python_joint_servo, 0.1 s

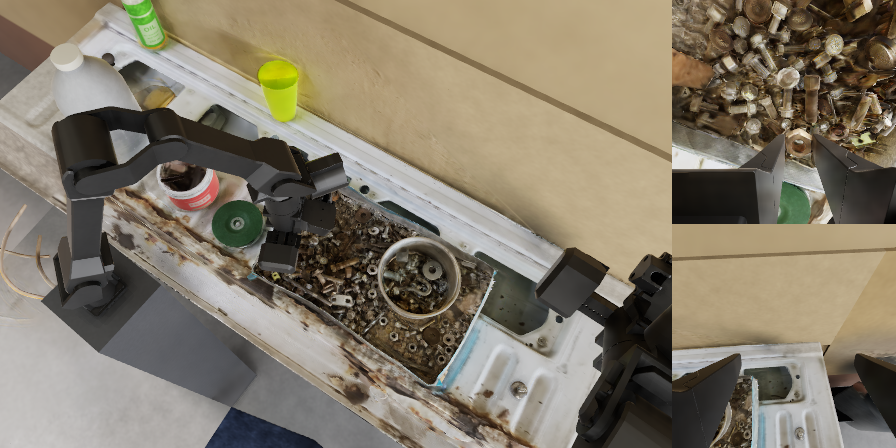R joints -1 70 74 -43 -1 0, 356 -311 389, 79 1 -62, 0 -100 -1, 86. L joints -31 115 63 -38 0 30, 280 141 51, -1 0 -100, -88 -48 1, 17. Camera 42 -146 914, 33 24 -91, 60 -80 0
right.servo_j([-0.012, 1.215, 1.298, -0.748, -0.015, 0.000])
right.gripper.move(0.086)
left.servo_j([-0.540, 2.007, 1.095, -0.664, 0.009, 0.530])
left.gripper.move(0.017)

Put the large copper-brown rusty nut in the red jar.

left.servo_j([-0.540, 1.968, 1.108, -0.710, 0.009, 0.535])
left.gripper.move(0.000)
